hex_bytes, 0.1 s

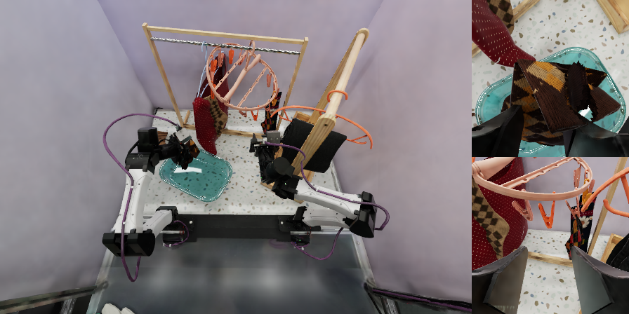R 105 596 439, -8 -15 99, 100 -2 7, 51. L -199 697 422, 67 51 54, 60 6 -80, 42. Camera 973, 1 87 49, 100 -1 0

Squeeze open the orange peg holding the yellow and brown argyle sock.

80080080080080080069979B7FA8087E87B37E9FFF
